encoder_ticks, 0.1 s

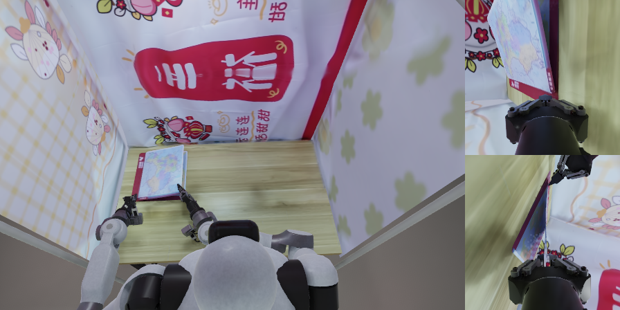R joints -32 82 -51 88 -78 -42 -22, 494 236 64, 84 52 -17, -1 32 95, 12. L joints 87 -44 -43 -104 43 4 28, 485 452 7, 80 2 -61, -61 -1 -80, 0. Camera -85 5 1203, 55 -2 -84, -4 -100 0
1685,2982,1472,3053,1163,1567,1801,12,3040,1543,1562,868,2543,2088,2361,0

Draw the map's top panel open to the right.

1592,3053,1556,3033,971,1570,1708,3,3040,1544,1566,871,2544,2088,2363,0
